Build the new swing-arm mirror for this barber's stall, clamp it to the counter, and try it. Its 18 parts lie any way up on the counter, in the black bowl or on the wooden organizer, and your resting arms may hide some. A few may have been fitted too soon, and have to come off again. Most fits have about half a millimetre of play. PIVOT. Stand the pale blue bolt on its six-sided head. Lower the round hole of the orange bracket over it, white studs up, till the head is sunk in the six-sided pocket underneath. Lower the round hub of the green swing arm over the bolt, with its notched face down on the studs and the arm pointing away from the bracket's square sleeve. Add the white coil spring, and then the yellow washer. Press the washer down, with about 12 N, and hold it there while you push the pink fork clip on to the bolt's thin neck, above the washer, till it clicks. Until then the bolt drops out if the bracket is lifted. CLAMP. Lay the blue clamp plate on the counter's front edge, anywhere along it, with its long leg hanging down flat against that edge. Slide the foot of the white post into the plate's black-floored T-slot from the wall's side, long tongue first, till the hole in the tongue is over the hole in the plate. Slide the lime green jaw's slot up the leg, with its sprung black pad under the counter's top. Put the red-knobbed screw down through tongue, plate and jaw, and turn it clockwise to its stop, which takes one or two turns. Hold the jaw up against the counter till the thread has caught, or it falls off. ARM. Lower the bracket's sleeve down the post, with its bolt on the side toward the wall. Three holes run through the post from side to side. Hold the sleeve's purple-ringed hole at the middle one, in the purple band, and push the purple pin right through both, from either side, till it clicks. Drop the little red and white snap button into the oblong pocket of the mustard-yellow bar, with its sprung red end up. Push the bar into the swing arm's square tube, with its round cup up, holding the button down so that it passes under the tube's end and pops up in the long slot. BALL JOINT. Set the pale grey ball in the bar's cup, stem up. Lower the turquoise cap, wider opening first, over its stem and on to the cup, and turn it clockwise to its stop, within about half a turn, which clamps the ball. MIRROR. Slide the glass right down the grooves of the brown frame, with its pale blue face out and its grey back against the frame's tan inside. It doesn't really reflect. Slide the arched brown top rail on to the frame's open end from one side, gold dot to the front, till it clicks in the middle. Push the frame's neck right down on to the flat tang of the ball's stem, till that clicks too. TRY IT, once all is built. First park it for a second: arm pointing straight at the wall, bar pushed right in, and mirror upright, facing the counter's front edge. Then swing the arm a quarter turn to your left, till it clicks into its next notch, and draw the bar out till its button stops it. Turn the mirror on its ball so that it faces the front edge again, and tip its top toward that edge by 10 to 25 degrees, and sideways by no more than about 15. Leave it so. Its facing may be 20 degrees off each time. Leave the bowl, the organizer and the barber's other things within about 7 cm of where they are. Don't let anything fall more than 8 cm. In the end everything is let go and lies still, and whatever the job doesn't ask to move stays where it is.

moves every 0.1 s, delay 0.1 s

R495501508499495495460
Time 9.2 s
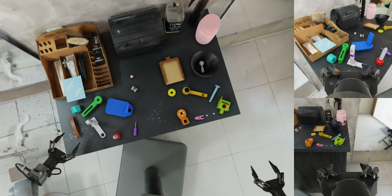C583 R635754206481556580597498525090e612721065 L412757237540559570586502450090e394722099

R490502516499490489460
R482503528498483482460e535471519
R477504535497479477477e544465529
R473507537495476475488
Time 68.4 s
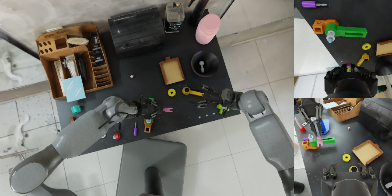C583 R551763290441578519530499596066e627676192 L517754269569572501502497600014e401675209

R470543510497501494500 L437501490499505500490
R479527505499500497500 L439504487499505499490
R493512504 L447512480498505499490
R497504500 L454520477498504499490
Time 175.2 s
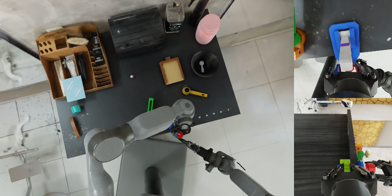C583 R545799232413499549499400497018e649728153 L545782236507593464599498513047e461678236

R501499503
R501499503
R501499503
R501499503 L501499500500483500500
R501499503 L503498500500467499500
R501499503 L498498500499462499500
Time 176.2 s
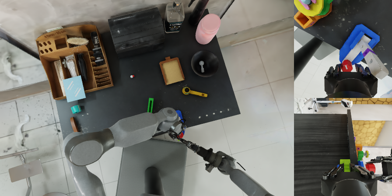C583 R545799232413499549499400497018e649728153 L546782238532593481557497582047e442676233

R501499503 L500498495500463500500
R501499503 L501499495499463499500
R501499503 L502499495499463498500e491505499
R501499503 L503498496500464498500e503494499
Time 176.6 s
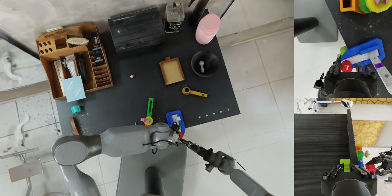C583 R545799232413499549499400497018e649728153 L547782238539592500502499600048e434680232

R501499503 L498499498501463501500
R501499503 L498500496500477501474
R501499503 L500500495500493501474e507494500
R501499503 L501499499500500500482e504494499
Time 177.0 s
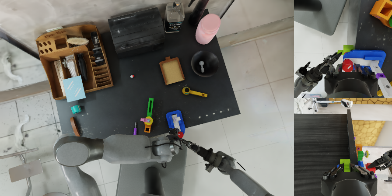C583 R545799232413499549499400497018e649728153 L546782238536592513470498595035e435679232

R501499503 L501499501500500500487
R501499503 L501499501500499500487
R501499503 L501499501500500500487
R501499503
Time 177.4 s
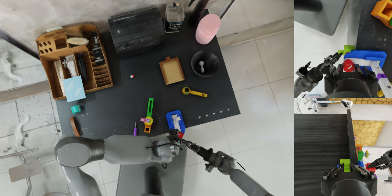C583 R545799232413499549499400497018e649728153 L546782238535593513470498595035e436677232

R501499503
R501499503
R501499503
R501499503
R501499503
R501499503
R501499503
R501499503 L501500500500508499490
R501499503 L501501500500516499490
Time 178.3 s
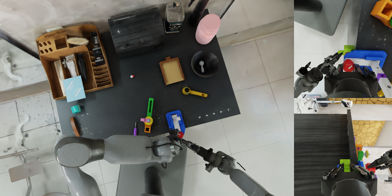C583 R545799232413499549499400497018e649728153 L546782238536593511476497597035e436676232

R501499503 L501503500499518500490e503484495
R501499503 L501503500499518501490e513474495
R501499503 L499502500499518502490
R501499503 L497501498499518501490
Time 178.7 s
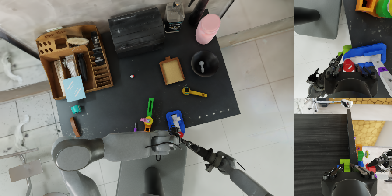C583 R545799232413499549499400497018e649728153 L546782237537593500503499600035e438671230

R501499503 L496501498499518499490e510480494
R501499503 L496503498499518499490e514480495
R501499503 L496504499500518501490
R501499503 L497505499500518501490
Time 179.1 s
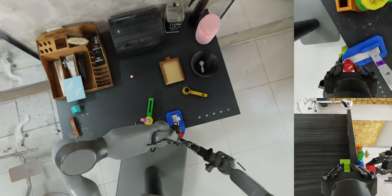C583 R545799232413499549499400497018e649728153 L546782237537592490530498595035e442666229

R501499503 L498505498500519501490
R501499503 L497505498500519502490
R501499503 L497505499499518503490
R501499503 L497504498499518503490e513509506
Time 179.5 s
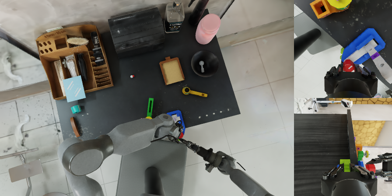C583 R545799232413499549499400497018e649728153 L546782237531593481556499583035e447665230

R501499503 L497504498499518502490e510512508
R501499503 L497504497499518498490
R501499503 L500500500500500500490
R501499503 L500500500500500500490
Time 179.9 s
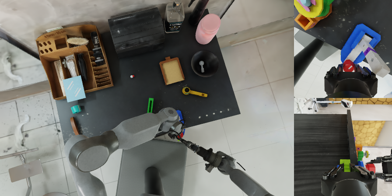C583 R545799232413499549499400497018e649728153 L546782237528593475568499573035e450667231

R501499503 L499501499500505499490
R501499503
R501499503
R501499503
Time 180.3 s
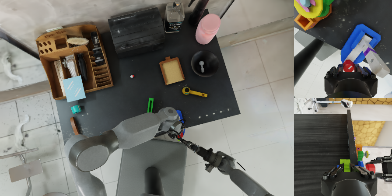C583 R545799232413499549499400497018e649728153 L545782237528593474571498570035e450668231

R501499503
R501500501 L499501498
R501501499500500500490 L499502497
L499502498
R501501500500500500520 L499501498500500501514
R501501500500500500520 L499501498500500501508e496506502
R500502499500500500516 L499501498500500501505e496506502
R500507498 L499501497
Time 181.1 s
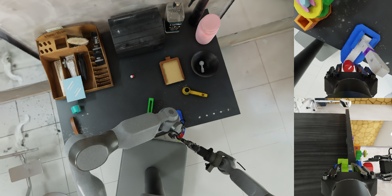C583 R545797233413497550501400496035e649728153 L546782237527593475571498570043e450668232

R499508498
R499508498
R499508498
R499508498
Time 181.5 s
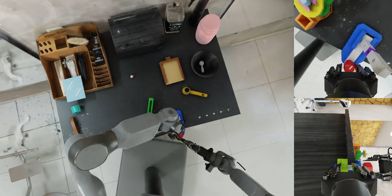C583 R545797233413497550501400496036e649728153 L545782236527593474571499570043e449669232

R499508498
R499508498
R499508498
R499508498
R499508498
R499508498
R499508498
R499508498
R499508498
R499508498
R499508498
R504508495 L499496501
R508508493 L498491503
R519508486 L495479506
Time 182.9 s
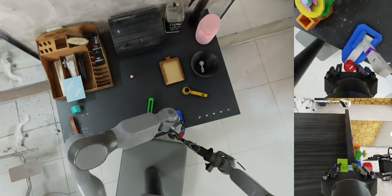C583 R545797233413497550501400495037e649727152 L545781236526593474571499570043e447668231

R529509480 L492470509
R532492488502489495523 L485460509500490501491e474483486
R530478497506479491522 L479456509499481502491e465478479
R524467516511478485516 L474465504499475503494
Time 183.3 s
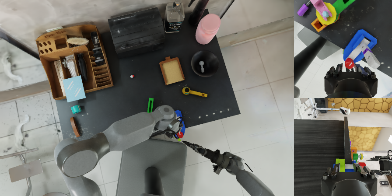C583 R555791228406498534499400491057e651722150 L538767240528593477561501579036e439663226

R515469520511479480500 L472478501499471504500
R509469521512482476500 L470488497498470505500
R508472521513485473500 L470490497498471505500
R505476517511490474500 L471493497499471505500e482478473
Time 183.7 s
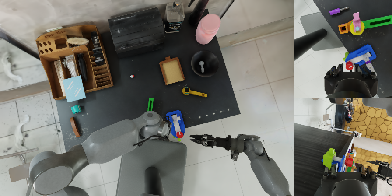C583 R559778235404525509473408472060e652713151 L527760241529595488520506598035e426656216

R504479515510493476500 L472494497499470505500e488474471
R503484510509495478500e500454507 L470497498499471506500
R504486511509497477500 L470499498498471505500
R504485511510498476500 L472500497498471505500e508466469
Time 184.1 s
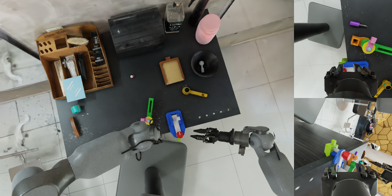C583 R559769241415551508450424458060e652699153 L516758240527596497475510596035e422648206

R504485510510499476500 L471500499499472506500e516463468
R504486510510502476500 L470503500499471506500
R505486510510503475500 L470504500499470506500
R505485509511505474500e484449495 L470506499499470506500e535467470
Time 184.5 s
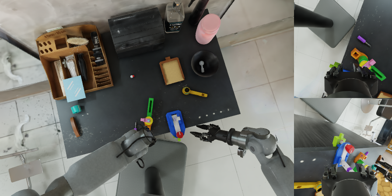C583 R559761246435573520429450450060e648680152 L505759239519598504436509577035e428635195

R505485510512507473500 L470507500499470506500e538470473
R505486509512509474500 L467510501499469507500
R504486509512510475500 L469512500499469506500
R505492505508508481500e462442504 L470520500499470506500
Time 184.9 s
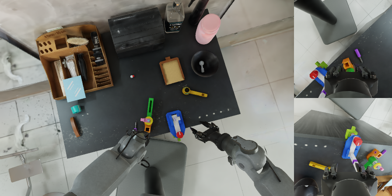C583 R560753252467585541411486456060e640662152 L494763239509599508409505541035e439628189

R504496502506505486500e463449503 L470527500499470506500e503508520
R512503502502504490500 L479527499498481505500e486517529
R509506499499502495500 L493523497498493501500
R510507500499502497500 L499511500
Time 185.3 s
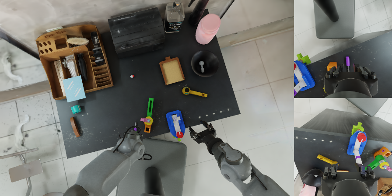C583 R558750253477585547409498459060e631648152 L486773239501600508401500514035e442629193

R510506501e496495500 L499503500e496504505
R509506500e496496500 Le495502502
R509506500
R507504500
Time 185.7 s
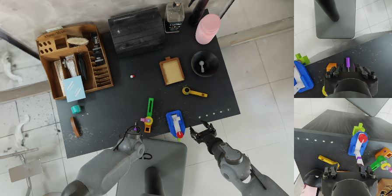C583 R560751253479586547408499460060e630647153 L486774239501600508401500513035e441631195

R504503500
R502502500
hold
hold
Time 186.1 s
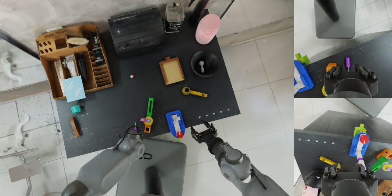C583 R561752253480586547408500461060e630647153 L486774239501600508401500513035e441632197

L500508503500496500500
L501516505500493500500
L500521504499495500500e494518524
L500521503e488521525
L502519502
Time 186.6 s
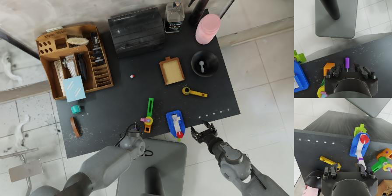C583 R561752253480586547408500461060e630647153 L486781240500600508400500506035e441635203

L502516502
L501510502500500500495
L500506501500500500495e492509508
L500503502501500500467e490507505
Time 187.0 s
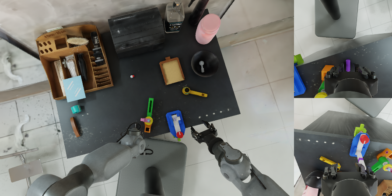C583 R561752253480586547408500461060e630647153 L486786241500600508400499507031e440640208

L502501501500500499469
L502500500500500499480
L501500500500500500488
L500500501500500500488
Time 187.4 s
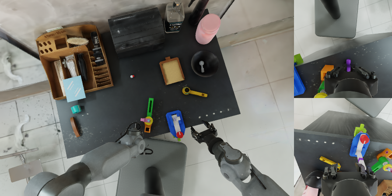C583 R561752253480586547408500461060e630647153 L486786241500600508400500507013e437641208

L500500500500500500488
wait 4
L499499501500508500490
L498498501500515500490
L494497502500527499490
L492498502500537499490
L489499501499540500490
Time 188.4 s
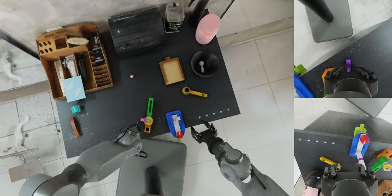C583 R561752253480586547408500461060e630647153 L484786242504600508411500545013e431643207

L490500501499541500490e466516496
L491501504500537500490e474513497
L492502503500533500490
L494502502500522500490
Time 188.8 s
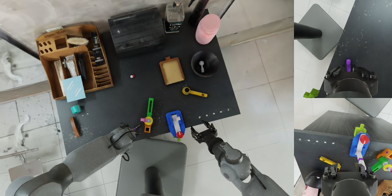C583 R561752253480586547408500461060e630647153 L481786243507600504450500587013e422646205

L496502501499512500490e514490499
L499501501499505500514e518487500
L497499503501501501511
L498500501501500500509
